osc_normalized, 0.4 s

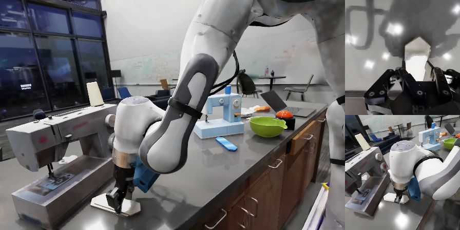R 485 333 21, 24 12 -96, -44 90 0, 49. Camera 31 491 414, 74 -63 -25, -66 -75 -7

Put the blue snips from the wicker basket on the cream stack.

[-0.004, 0.002, 0.033, -0.005, 0.011, 0.026, -0.63]
